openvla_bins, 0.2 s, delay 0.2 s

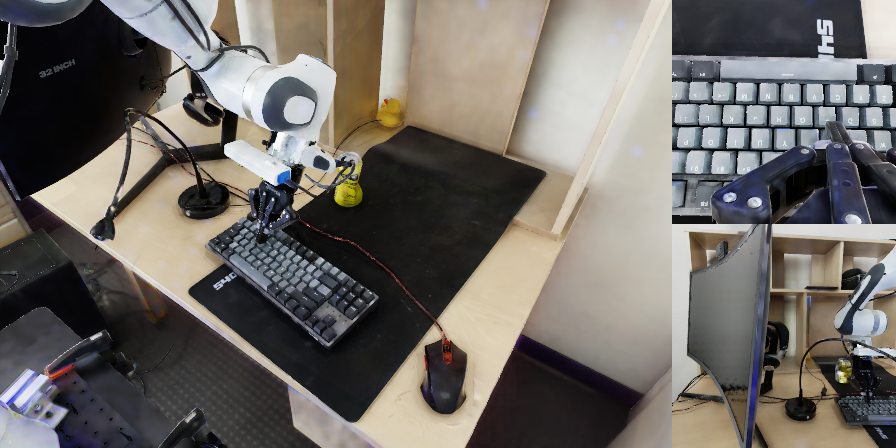R -147 26 851, -34 89 32, -73 -46 51, 0. Camera 633, -1 -75 -66

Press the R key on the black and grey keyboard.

128 132 131 128 128 128 0
